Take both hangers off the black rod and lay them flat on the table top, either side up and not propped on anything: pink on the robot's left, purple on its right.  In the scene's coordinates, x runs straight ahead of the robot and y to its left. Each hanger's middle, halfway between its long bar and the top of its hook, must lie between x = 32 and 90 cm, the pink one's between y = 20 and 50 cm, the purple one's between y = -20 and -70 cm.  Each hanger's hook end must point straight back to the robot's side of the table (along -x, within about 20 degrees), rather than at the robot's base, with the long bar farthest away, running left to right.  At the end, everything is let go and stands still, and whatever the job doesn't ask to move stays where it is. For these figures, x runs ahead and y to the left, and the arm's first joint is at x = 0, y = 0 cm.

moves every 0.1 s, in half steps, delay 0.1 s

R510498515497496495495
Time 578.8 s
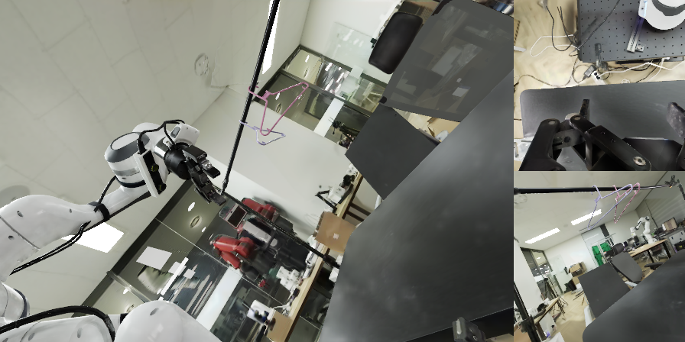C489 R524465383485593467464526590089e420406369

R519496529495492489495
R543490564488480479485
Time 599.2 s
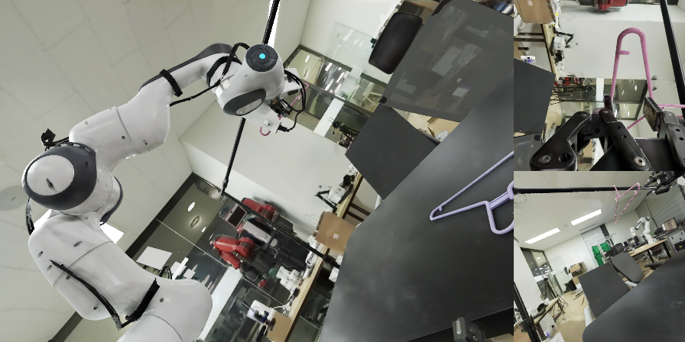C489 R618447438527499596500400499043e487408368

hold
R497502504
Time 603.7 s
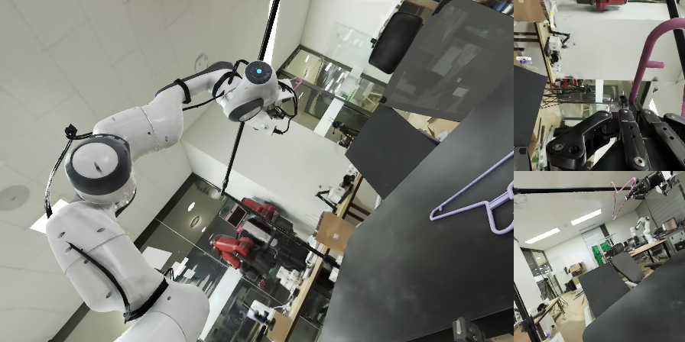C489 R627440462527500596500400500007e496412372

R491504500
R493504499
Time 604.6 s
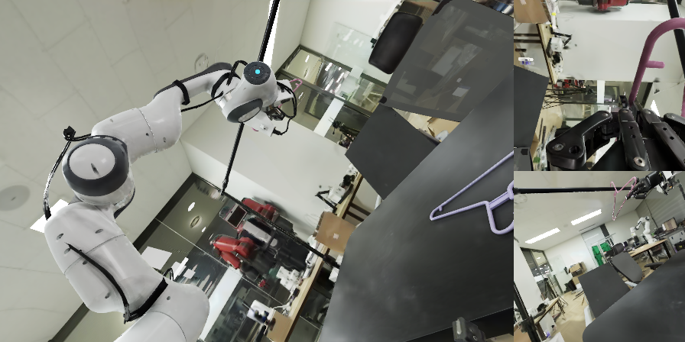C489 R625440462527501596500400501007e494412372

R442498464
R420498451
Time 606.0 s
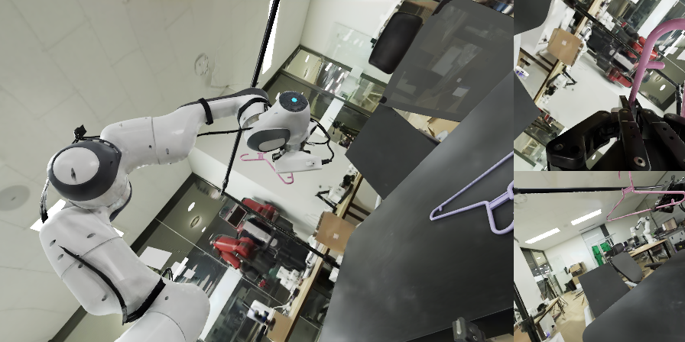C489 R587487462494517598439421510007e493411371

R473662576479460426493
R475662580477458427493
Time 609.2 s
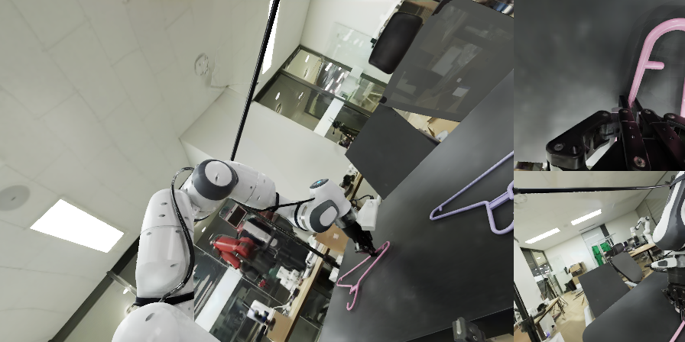C489 R567588491480587544411503454008e521448408

R497500495500500500521
R496500496498500501512
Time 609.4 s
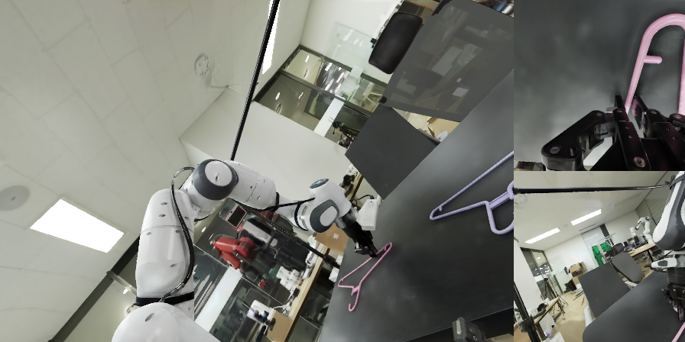C489 R567588491480587544411503454022e521448407

R495500498
R495500498
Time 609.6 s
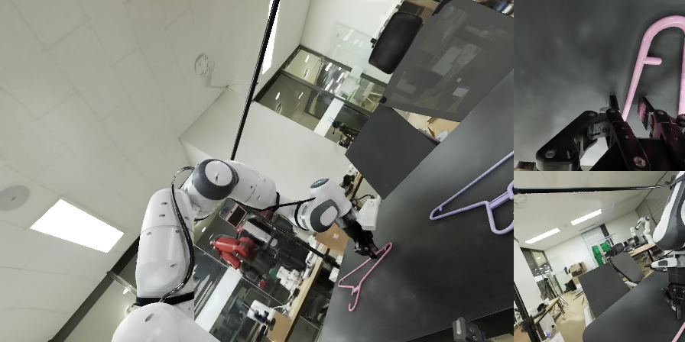C489 R567588491480587545411503454030e521448407

R495500498
R495500498
R495500498
R495500498
R495500498
R495500498
R496484496
R496468493
R499434489
R501400484
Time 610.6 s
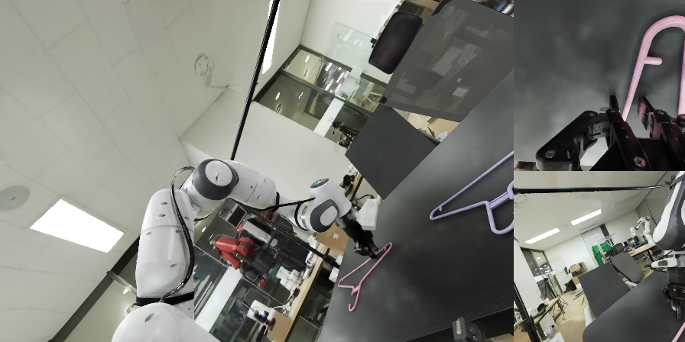C489 R567588491480587545411504454030e521447407

R500362473499500503512
R498336461497500504512
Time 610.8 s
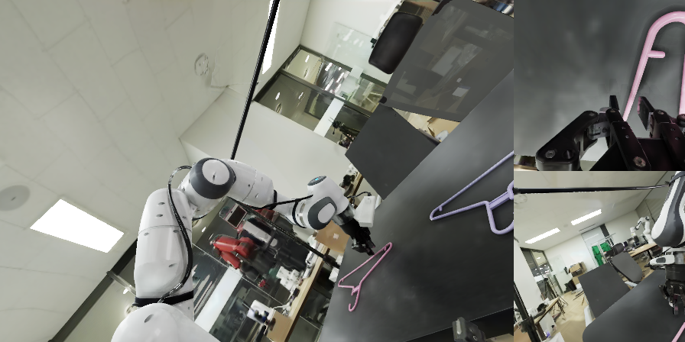C489 R568585492481587545411505454030e521446407

R496332451496502504521
R490336445494502505512
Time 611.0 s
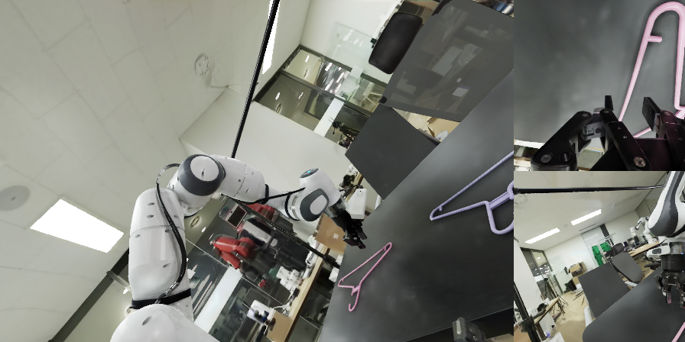C489 R571573490481587546411506454041e517438403

R484368450494502505515
R480398459493502504508
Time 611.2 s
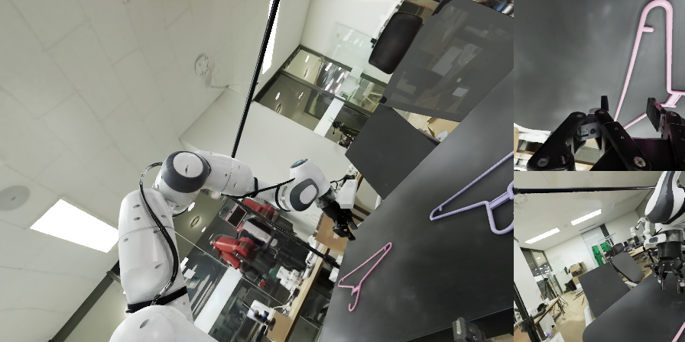C489 R573562488481586547411506454052e514432401

R476436470493502504505
R474464479494502505500
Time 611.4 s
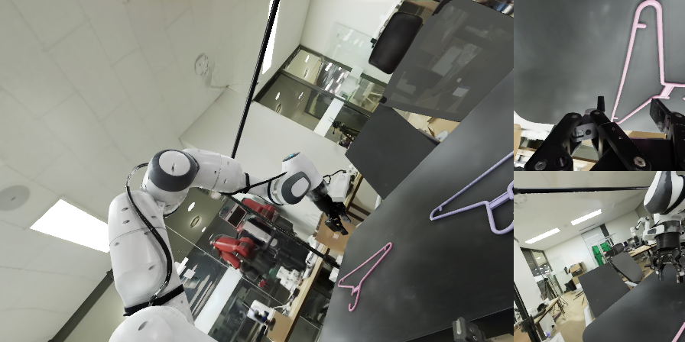C489 R573555485481587546411506454058e510427399

R475478486496502504500
R479484488496502504500
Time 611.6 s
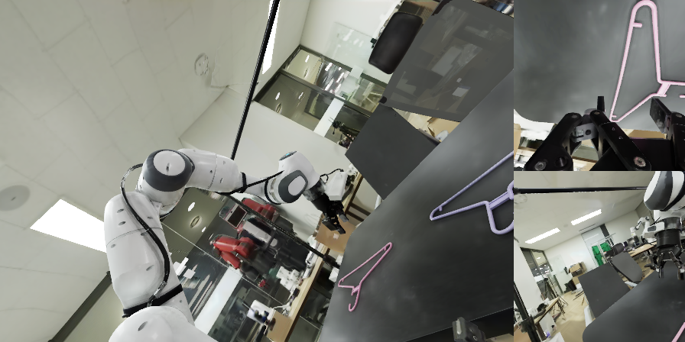C489 R573553485481587546411505454058e509426398

R482482491496502504500
R485480492
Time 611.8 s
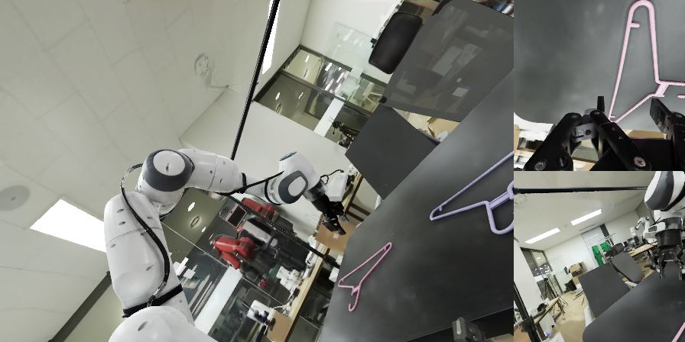C489 R572554484481587545412505454058e509426398

R488478493
R490482494
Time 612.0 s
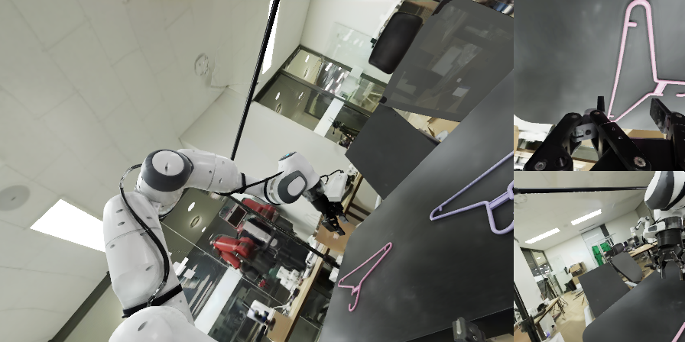C489 R571553484480587545411503454058e508425398

R493488495
R498496496
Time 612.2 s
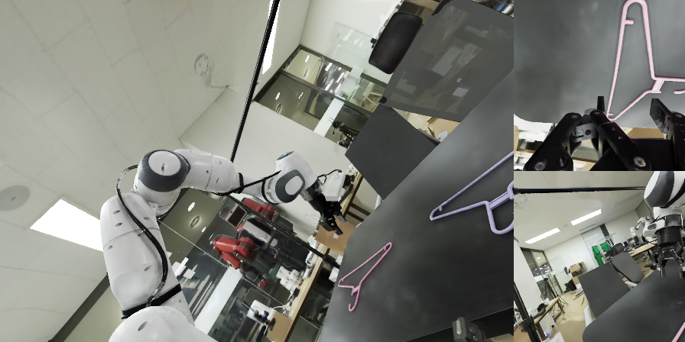C489 R570552484480587544411503454058e508424398

R499504498
R502506499
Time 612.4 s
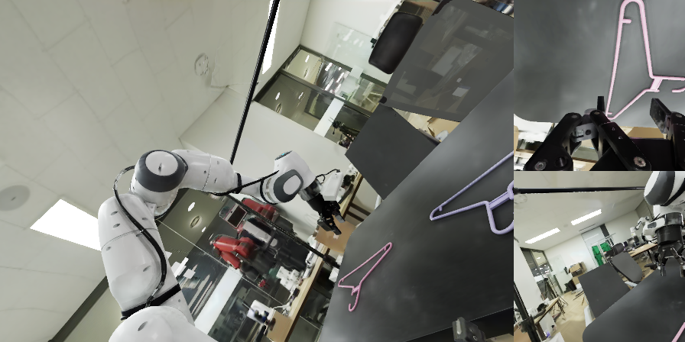C489 R570551483480588544411503454058e506423398

R504506500
R505506502
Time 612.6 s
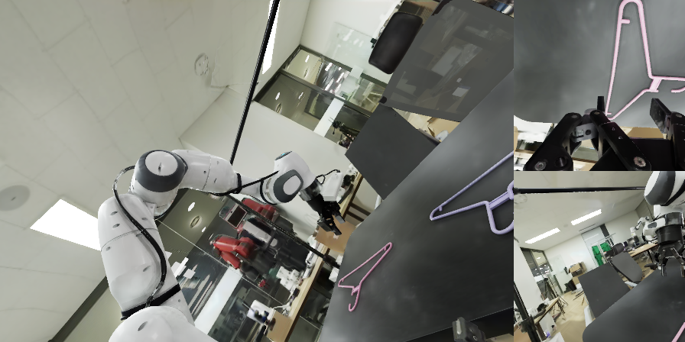C489 R569551483480588544411502454058e506423398

R505504502
R504504504
